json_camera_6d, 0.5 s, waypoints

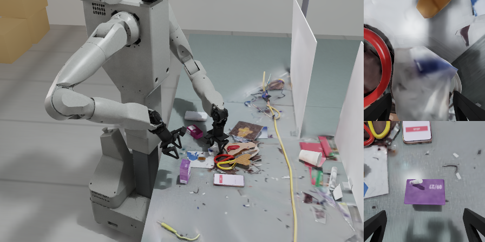R -17 148 1801, 57 73 37, -18 55 -82, 81. L 187 143 2035, -4 84 55, -64 -44 63, 64. Base. Head 0 57. Camera 1310, 0 -83 -56
{"right": {"position": [-0.017, 0.148, 1.801], "rotation": [0.802, -0.401, -0.443, -0.175, 0.551, -0.816], "gripper": 0.081}, "left": {"position": [0.187, 0.143, 2.035], "rotation": [-0.763, 0.330, -0.555, -0.645, -0.438, 0.626], "gripper": 0.064}, "base": [0.000, 0.000, 0.000], "head": [0.001, 0.993]}

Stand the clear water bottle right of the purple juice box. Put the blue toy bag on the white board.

{"right": {"position": [-0.010, 0.167, 1.764], "rotation": [0.782, -0.374, -0.500, -0.248, 0.548, -0.799], "gripper": 0.081}, "left": {"position": [0.185, 0.104, 2.018], "rotation": [-0.761, 0.322, -0.563, -0.647, -0.442, 0.621], "gripper": 0.064}, "base": [0.000, 0.000, 0.000], "head": [0.000, 0.992]}
